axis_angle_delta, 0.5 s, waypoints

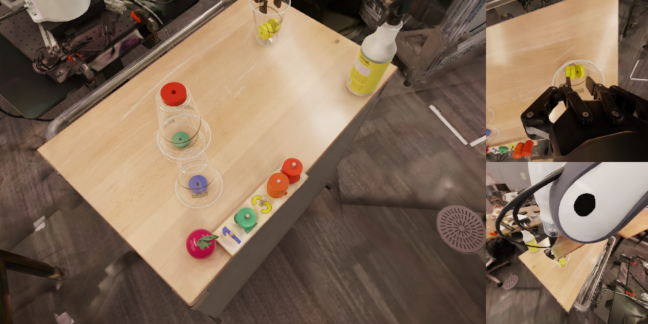R 504 269 96, 0 1 -100, 26 97 1, 37. Camera 897 -267 601, -30 34 -89, 74 67 1

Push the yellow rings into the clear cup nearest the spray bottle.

position: -0.3 -0.2 10.5; rotation: -0.62 0.77 0.14 0.6; gripper: 7.7
